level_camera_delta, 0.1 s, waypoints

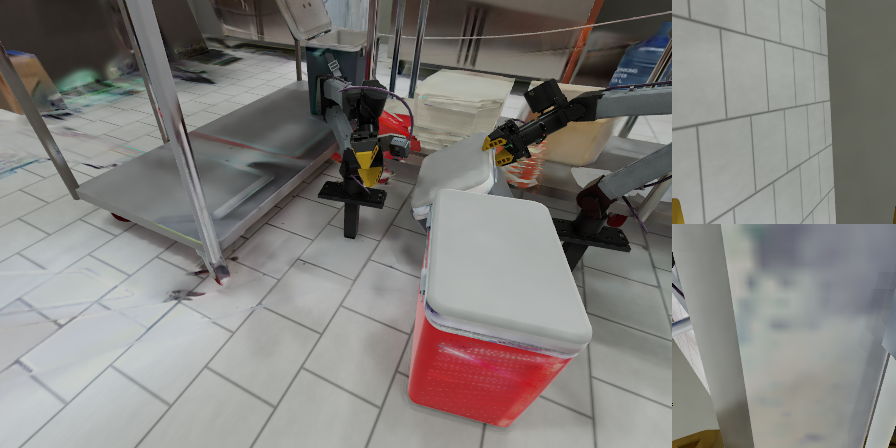R 430 434 858, -82 58 2, 57 80 -19, 34. L 77 397 679, -3 36 -93, -23 -91 -34, 61. Camera 776, 0 62 78, 100 -1 0

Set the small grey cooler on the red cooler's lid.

R501463510502506498466 L500500500500499500501
